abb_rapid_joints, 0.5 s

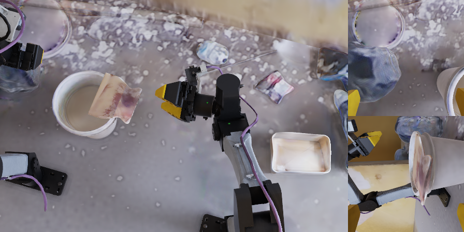R joints 24 87 50 16 -70 69, 268 -23 234, -8 99 -12, 3 -12 -99, 93. L joints 13 77 98 -83 6 12, 274 356 310, 48 0 -88, -1 -100 -1, 93. Camera -69 -148 1303, 27 8 -96, 27 -96 0
T_ROB_R: MoveAbsJ [23.7,87.5,49.9,16.0,-69.7,68.8], vmax, fine, tool0;
T_ROB_R: g_MoveTo 93.0;
T_ROB_L: MoveAbsJ [12.9,76.9,98.0,-83.3,6.0,12.3], vmax, fine, tool0;
T_ROB_L: g_MoveTo 93.0;

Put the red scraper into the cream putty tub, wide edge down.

T_ROB_R: MoveAbsJ [27.2,94.9,45.4,49.7,-71.4,89.6], vmax, fine, tool0;
